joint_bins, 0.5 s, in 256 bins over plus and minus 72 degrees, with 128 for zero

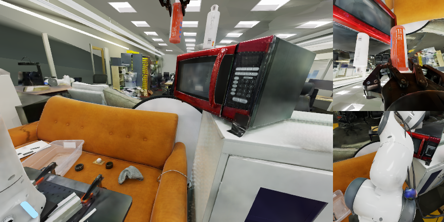R joints -19 -19 -22 -103 27 129 -44, 483 -363 1046, 80 -11 -58, 14 99 1, 51. Camera -120 -463 817, 92 18 -34, 22 -97 7

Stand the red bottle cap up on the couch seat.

128 132 154 118 115 151 157 33
